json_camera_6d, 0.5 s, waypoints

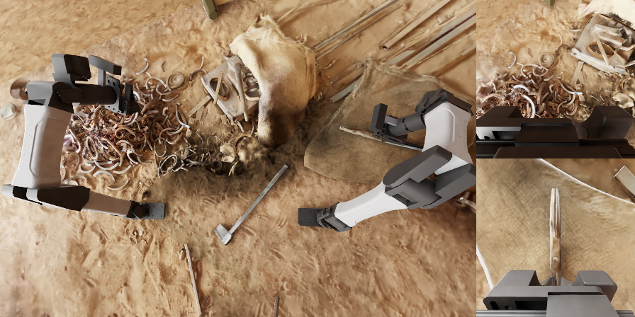R 578 -80 724, -8 12 99, 31 -94 14, 19. L -385 -186 671, 31 -30 90, 89 42 -17, 50. Camera 794, -11 -15 -98
{"right": {"position": [0.578, -0.080, 0.724], "rotation": [-0.947, -0.317, -0.041, 0.309, -0.941, 0.141], "gripper": 0.019}, "left": {"position": [-0.385, -0.186, 0.671], "rotation": [0.326, -0.859, -0.395, 0.894, 0.417, -0.168], "gripper": 0.050}}

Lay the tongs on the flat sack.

{"right": {"position": [0.584, -0.080, 0.731], "rotation": [-0.949, -0.315, -0.033, 0.308, -0.942, 0.133], "gripper": 0.000}, "left": {"position": [-0.385, -0.186, 0.671], "rotation": [0.326, -0.859, -0.395, 0.893, 0.417, -0.168], "gripper": 0.050}}
